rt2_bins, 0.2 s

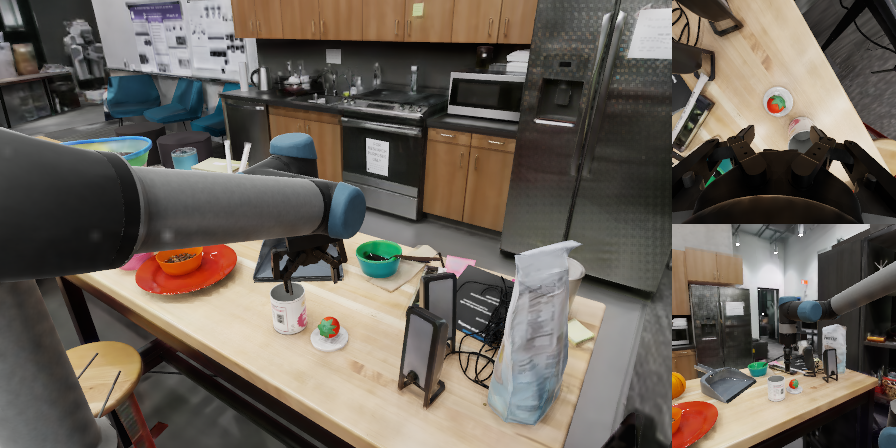R 485 77 124, 6 -3 -100, -70 71 -6, 85. Camera -133 -322 611, 79 43 -44, 46 -88 -4

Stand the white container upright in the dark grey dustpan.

0 129 146 125 131 132 128 0
